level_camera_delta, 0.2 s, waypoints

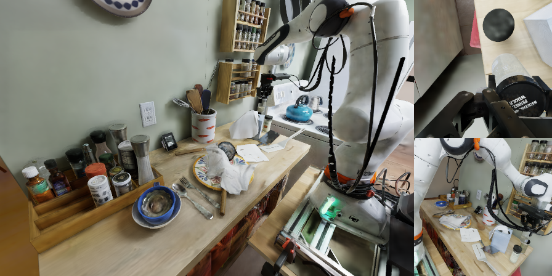R 379 273 1077, 2 100 -1, -82 1 -57, 46. Camera 473, 2 46 89, 100 -4 0

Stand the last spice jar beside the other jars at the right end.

R501502503501499502460
